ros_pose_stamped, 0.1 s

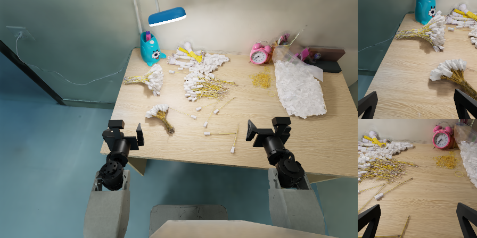R 447 -248 170, 94 -1 -34, -1 -100 -1, 89. L 442 256 151, 92 2 -38, 2 -100 0, 89. Base. Head 0 63. Camera 161 58 762, 45 0 -89, 0 -100 0
right_pose: {position: {x: 0.4471, y: -0.2476, z: 0.1698}, orientation: {x: -0.819, y: 0.005, z: -0.574, w: 0.000}}
right_gripper: {position: 0.0890}
left_pose: {position: {x: 0.4417, y: 0.2560, z: 0.1506}, orientation: {x: -0.831, y: -0.008, z: -0.557, w: 0.006}}
left_gripper: {position: 0.0890}
base: {forward: 0.0000, left: 0.0000, turn_left: 0.000}
head: {pan: 0.000, tilt: 1.100}

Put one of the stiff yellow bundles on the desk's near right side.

left_pose: {position: {x: 0.4417, y: 0.2560, z: 0.1506}, orientation: {x: -0.830, y: -0.008, z: -0.558, w: 0.006}}
base: {forward: 0.0094, left: 0.0000, turn_left: 0.000}
